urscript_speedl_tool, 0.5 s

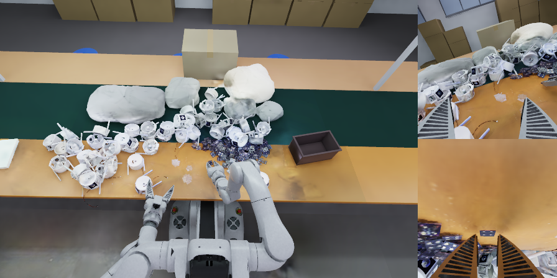R 43 1351 699, -20 60 78, -97 0 -24, 34. L -230 1146 465, 3 35 94, 95 28 -14, 118. Camera 1373, 2 83 55, 100 -2 0

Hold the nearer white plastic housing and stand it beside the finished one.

speedl(in_tool([-0.072, 0.007, -0.079, 0.00, 0.00, 0.03]), a=5) # right
rq_move(181) # right
speedl(in_tool([0.000, 0.000, 0.000, 0.00, 0.00, 0.00]), a=5) # left
rq_move(4) # left
